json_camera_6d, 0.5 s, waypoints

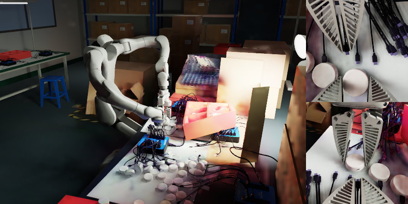R 82 162 1928, 17 27 95, 98 -6 -16, 8. L 87 143 2003, 4 98 20, -95 -2 31, 48. Camera 845, 0 -94 -34
{"right": {"position": [0.082, 0.162, 1.928], "rotation": [-0.016, -0.962, 0.274, 0.985, -0.063, -0.162], "gripper": 0.008}, "left": {"position": [0.087, 0.143, 2.003], "rotation": [-0.308, 0.206, -0.929, -0.950, -0.024, 0.310], "gripper": 0.048}}

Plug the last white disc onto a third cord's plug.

{"right": {"position": [0.084, 0.158, 1.936], "rotation": [-0.021, -0.962, 0.274, 0.985, -0.067, -0.159], "gripper": 0.000}, "left": {"position": [0.093, 0.142, 1.995], "rotation": [-0.574, 0.179, -0.799, -0.818, -0.081, 0.569], "gripper": 0.004}}
